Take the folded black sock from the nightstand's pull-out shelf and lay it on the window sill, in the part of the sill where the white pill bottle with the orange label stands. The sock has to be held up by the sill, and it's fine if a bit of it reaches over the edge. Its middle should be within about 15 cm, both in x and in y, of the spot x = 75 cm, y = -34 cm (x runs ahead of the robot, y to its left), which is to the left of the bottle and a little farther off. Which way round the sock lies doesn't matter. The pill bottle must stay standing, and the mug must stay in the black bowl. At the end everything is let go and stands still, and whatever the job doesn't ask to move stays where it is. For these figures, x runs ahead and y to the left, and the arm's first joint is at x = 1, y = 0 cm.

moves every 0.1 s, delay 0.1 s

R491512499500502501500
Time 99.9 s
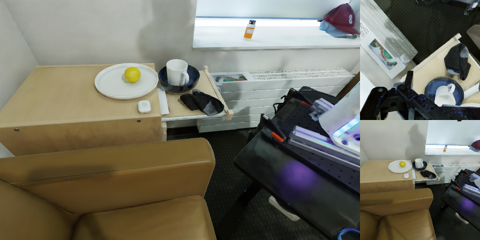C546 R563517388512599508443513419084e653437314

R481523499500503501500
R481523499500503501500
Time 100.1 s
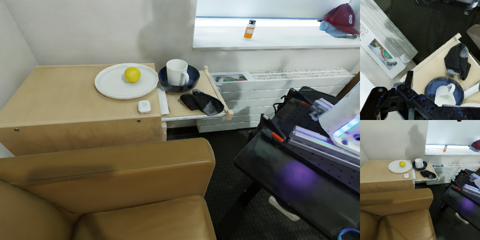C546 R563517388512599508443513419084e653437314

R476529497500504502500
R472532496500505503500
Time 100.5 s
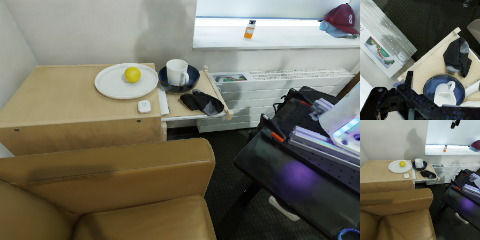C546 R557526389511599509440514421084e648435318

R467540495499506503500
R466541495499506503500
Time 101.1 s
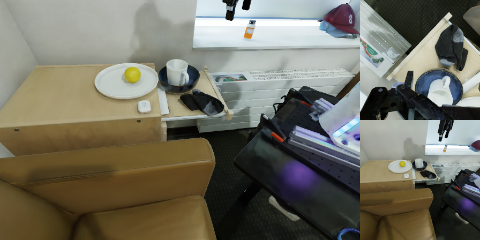C546 R543544387508599509434512425084e635432327

R469542499500506503500
R470542500500506503500
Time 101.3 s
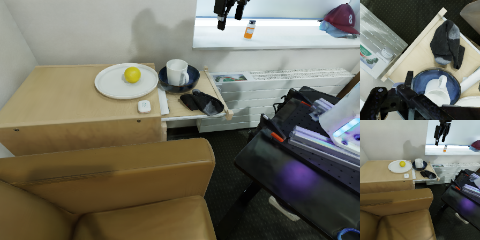C546 R539550386506600508432510427084e630432331

R470542502501506503500
R470542504502506502500
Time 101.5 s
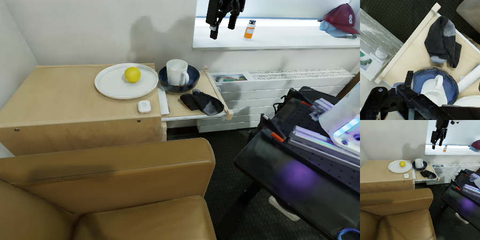C546 R535556385505600507430508429084e626432335

R470542505502506502500
R470542504501506502500
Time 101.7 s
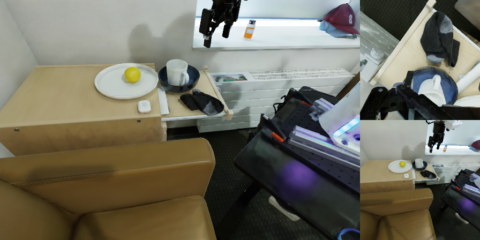C546 R532561385504600507429508430084e622433338

R470543504501506502500
R470544504501506502500
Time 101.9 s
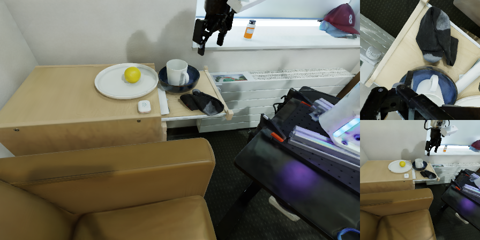C546 R528569384503600508426508433084e615434344

R470545504501506502500
R471546503500506503500
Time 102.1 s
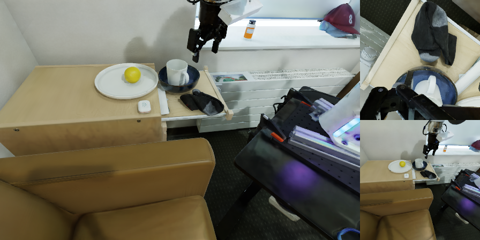C546 R525575384502600508424507435084e610436348

R473544503500506503500
R478533504500504502500
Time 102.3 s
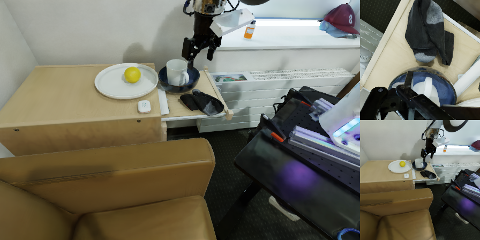C546 R522580384502600508423506437084e606438352

R482528504501503501500
R484523504
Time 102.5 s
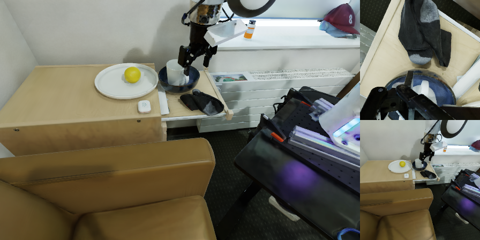C546 R520586384501600507421505438084e601441356

R486521504
R487518503
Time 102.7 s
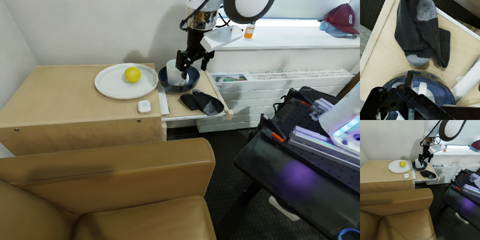C546 R518591384501600507421505439084e597444359

R489516504
R490513504
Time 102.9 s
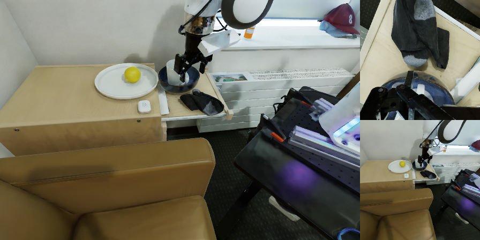C546 R517593384501600507421505439084e595445360

R491511504
R491510504
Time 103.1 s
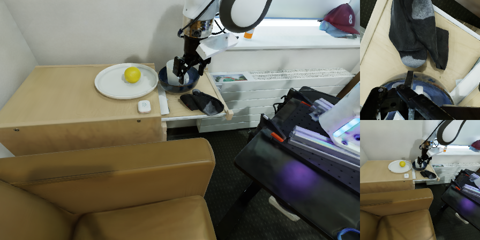C546 R516595384501600507421505439084e594447361

R492510504
R492509503
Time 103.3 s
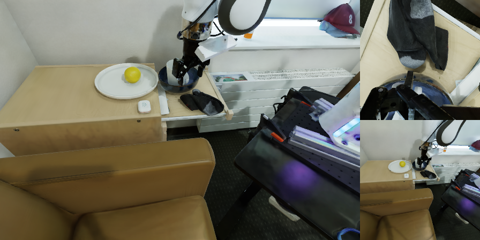C546 R515597384501600507421505439084e592448362

R493507503
R494504504
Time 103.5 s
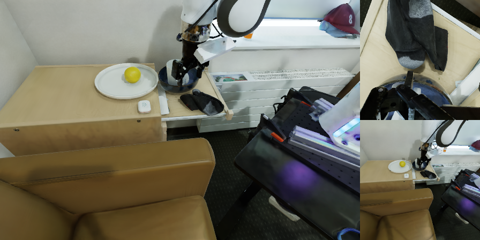C546 R515598384501600507421505439084e592448362

R495502504
R496500504
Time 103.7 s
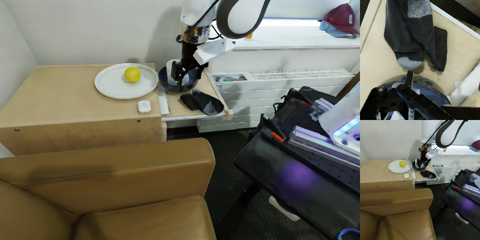C546 R514599384501600507421505439084e591449362

R496500504
R496499504
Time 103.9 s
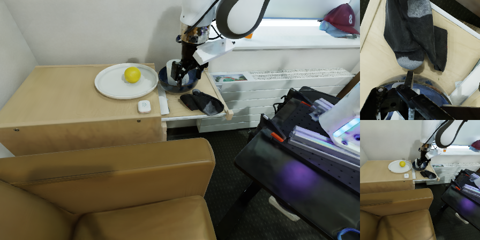C546 R514599384501600507421505439084e591449363

R497500503
R498500502
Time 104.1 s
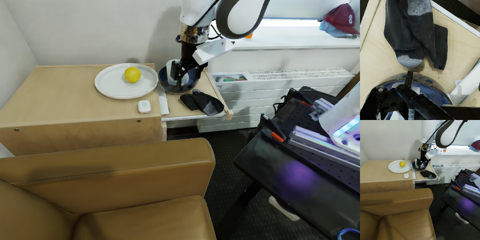C546 R514599385500600508420505440084e591449362

hold
hold
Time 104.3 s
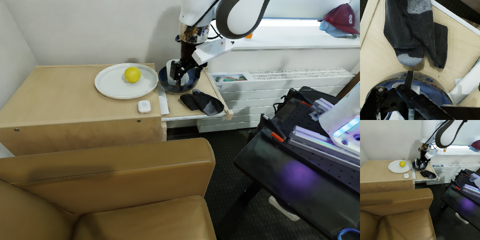C546 R513599385500600509420505440084e590449362

hold
hold
R498511504503501501460
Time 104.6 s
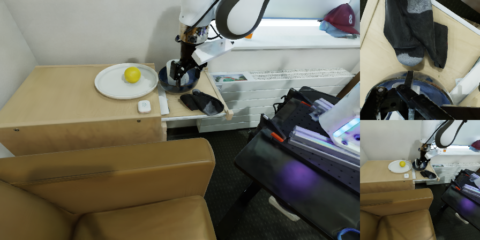C546 R513599385500600509420505440084e590449362

R496521508506501502460
R495535509508501503463
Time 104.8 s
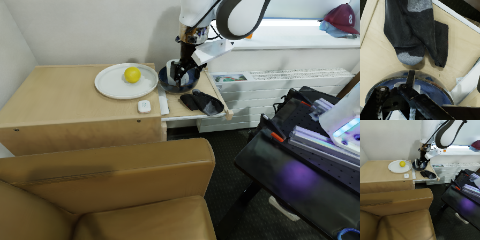C546 R513600386499599511420506440076e589450362

R496542506507501502472
R496537504506501502482
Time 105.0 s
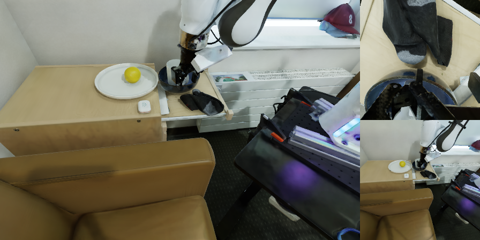C546 R513604387498599515420507441057e586452362

R496533503503501501492
R496526503
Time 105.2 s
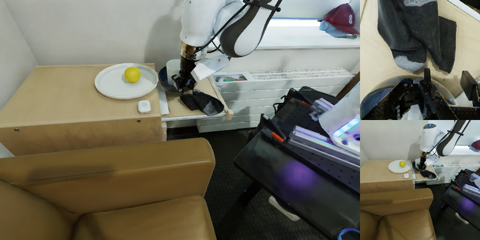C546 R513610387497598518420508441043e581456361

R496522504
R497518504
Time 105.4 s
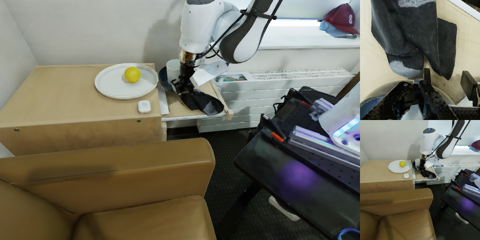C546 R513614388497598519419509441044e578458361

R497515503
R498513502
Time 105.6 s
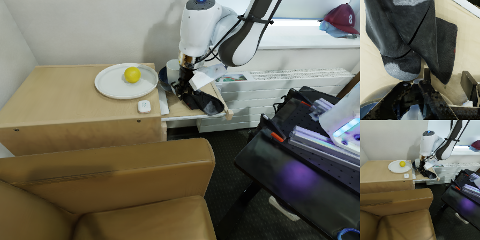C546 R512617388497598519419509442044e576461361

R498511501
R498510501
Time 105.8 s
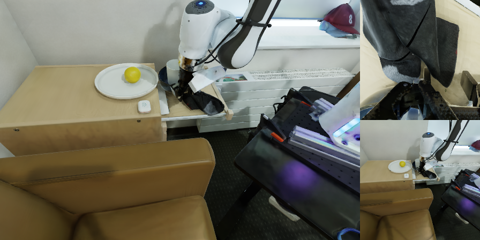C546 R512619388497598519419509442044e575462362

R499510501
R499510501
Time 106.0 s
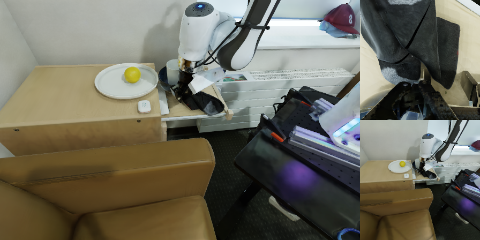C546 R512620388497598519419509442044e574463362

R499507501500500500460
R499505500500500500460
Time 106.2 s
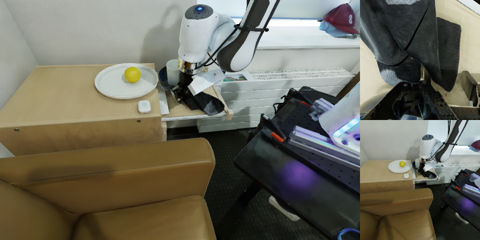C546 R512622389497598519419509441042e573464362

R499503500500500500460
R500502499500500500469
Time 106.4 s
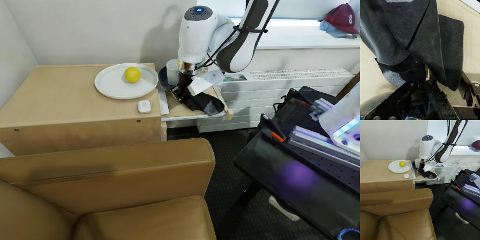C546 R512622389497598519419509441026e573465362

R500501499500500500478
R500501499500500500480
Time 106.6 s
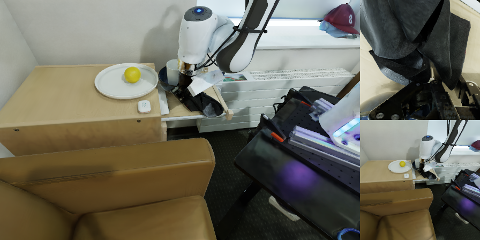C546 R512623389497598519420509441020e573465362

R500500500500500500480
R500500500500500500480
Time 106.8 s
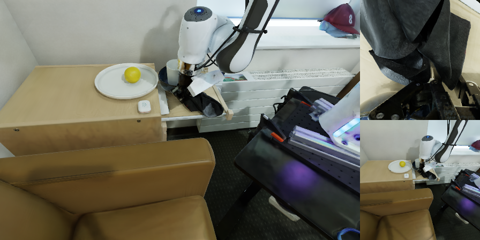C546 R512623389497598519420509441020e573465362

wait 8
R501488497
R502476494
R505457489
R510439485
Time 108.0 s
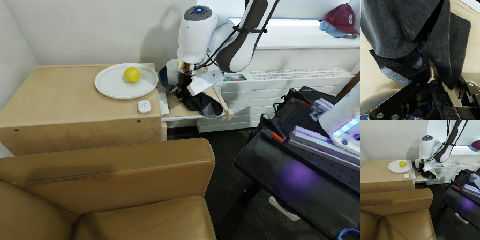C546 R511621388496598519420508441020e573464361

R521424486499495499490
R531415490498490499490
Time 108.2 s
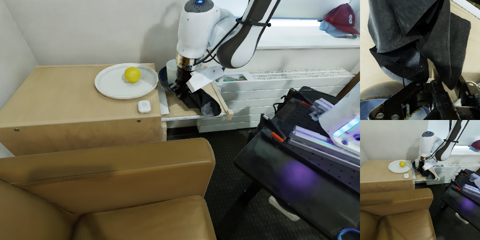C546 R509615387494598519420507440019e577460360

R533434495498490498490
R542438507499488498490
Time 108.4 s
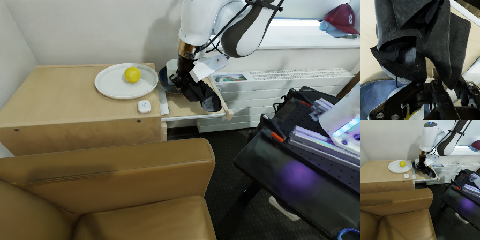C546 R510604385492598519423505437019e584453359

R548441514498485497490
R552443526498482498490
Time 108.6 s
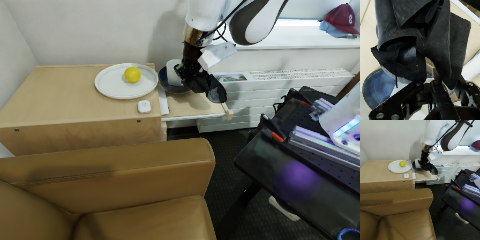C546 R513596387490598518426505432019e592447358

R556443536498480498490
R554452538499482498490
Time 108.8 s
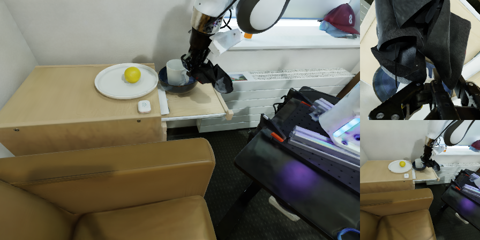C546 R517589392488598515432503426019e599443358

R550462535499483498490
R545470530499484498490
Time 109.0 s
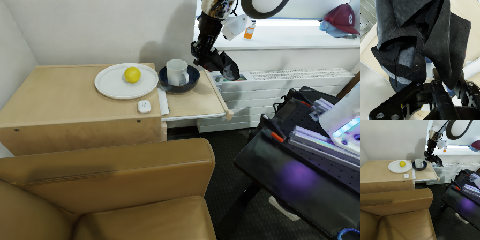C546 R522583398486598514437503422019e605440356

R533480516498488498490
R530483517498488498490
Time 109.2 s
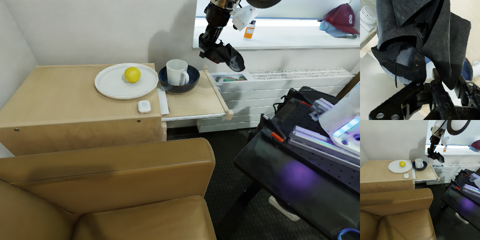C546 R528578406485598514444503417019e610437354

R529485521498488499490
R531485528497486499490
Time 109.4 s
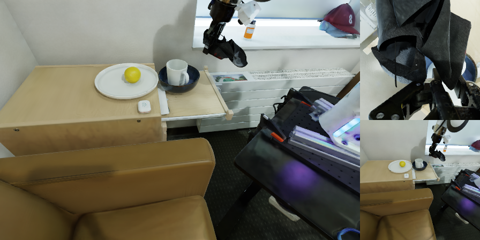C546 R531577409484598513448503414019e612437354

R527487521497489499490
R525487524498489499490
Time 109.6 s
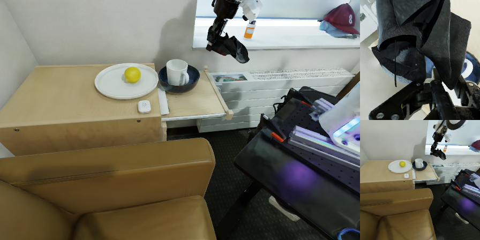C546 R535576414483598511453502412019e614436354

R522488527498488500490
R523487533498487500490
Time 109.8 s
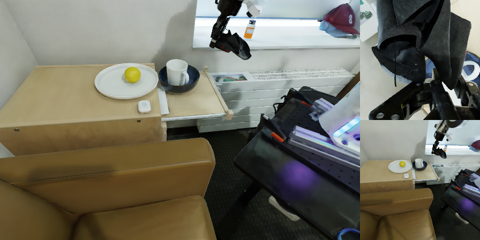C546 R538575418483598511458503409019e615436354

R518489526497490500490
R517491529499490500490
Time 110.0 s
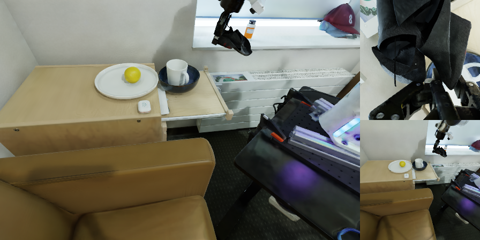C546 R540574422482598510461503408019e615436355

R514494531500489500490
R515496536501487500490
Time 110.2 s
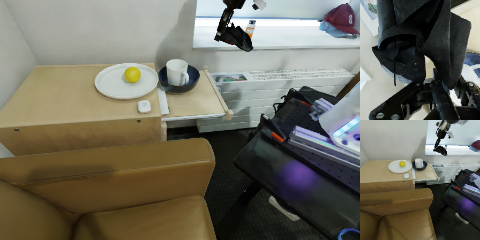C546 R543572429482598511466504406019e616436356

R512498528500490500490
R511499531500490501490
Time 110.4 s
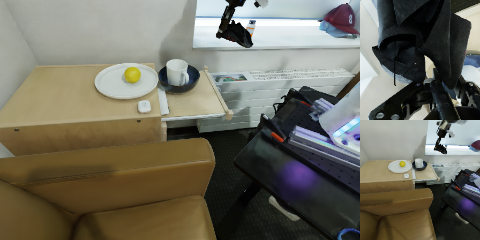C546 R544571433481598512470506405019e616437357

R509500533501489501490
R510500539501488501490
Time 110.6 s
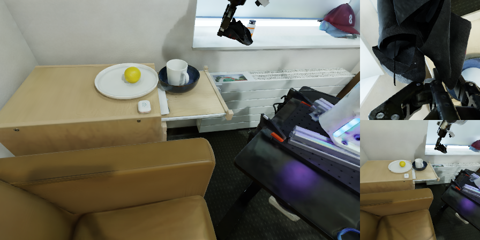C546 R547571439481597513475508403019e616437359

R507500531500490501490
R507501534501490501490
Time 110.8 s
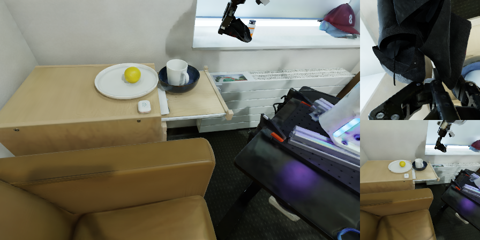C546 R548571443480597514479510403019e616438361

R506501536501489501490
R506501541502488502490
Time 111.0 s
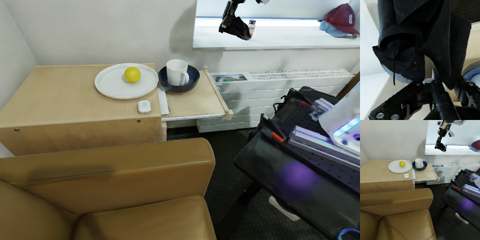C546 R550571450480597515484512402019e615439364

R504501532501491502490
R504502534501490502490
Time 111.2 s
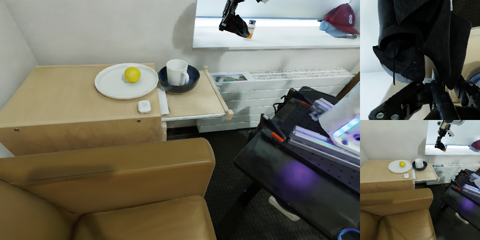C546 R551571456479596516489514402019e615441367

R503502537501489502490
R503501543502488502490
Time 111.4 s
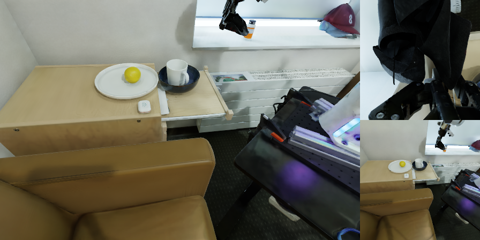C546 R552572461478596517493516402019e615442370

R502501533501490502490
R502501534500490503490
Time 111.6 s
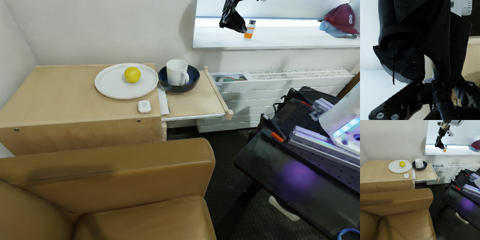C546 R553572466477596519496518402019e615443373

R501501535501489503490
R501500541501488503490
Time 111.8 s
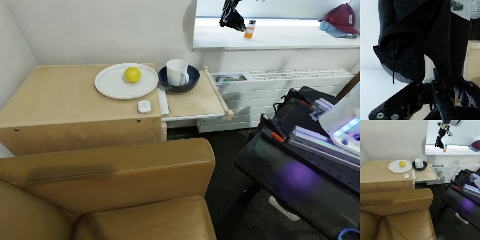C546 R554572472477595520500520402019e614445376

R500500531500490503490
R501500533500490503490
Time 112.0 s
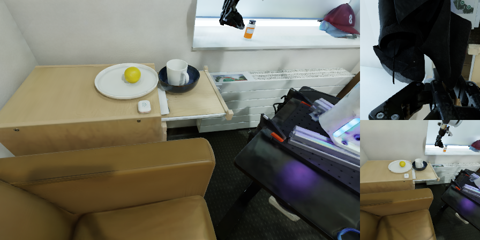C546 R555572479476595521506523403019e615448380

R501500536501488503490
R502500541502487504490
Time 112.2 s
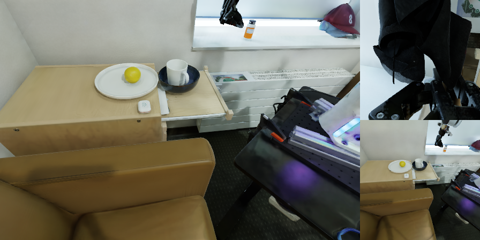C546 R556573483475595521508524403019e615449382

R500499532501490504490
R501502534499492504490
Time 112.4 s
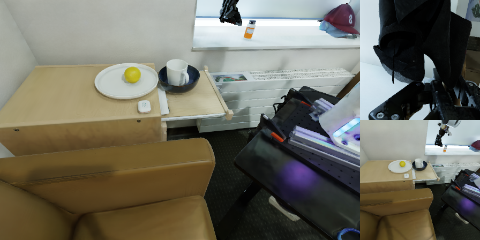C546 R557573490474594522514527405019e616452386

R500503536499493504490
R500503542499493504490
